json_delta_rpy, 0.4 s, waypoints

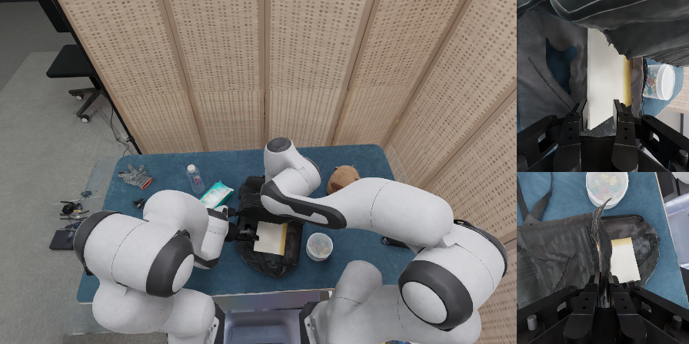R 346 -70 245, -8 -5 -100, -95 31 6, 7. L 290 36 85, 6 -70 -71, -10 -72 69, 32. Camera -115 -6 1145, 57 1 -82, 0 -100 -2

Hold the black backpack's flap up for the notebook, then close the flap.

{"right": {"position": {"x": -0.1, "y": 0.1, "z": -0.1}, "rotation": {"roll": 0.0, "pitch": 0.1, "yaw": 0.0}, "grip": 0.00}, "left": {"position": {"x": -1.2, "y": -1.7, "z": -0.3}, "rotation": {"roll": 0.1, "pitch": 0.5, "yaw": 0.2}}}
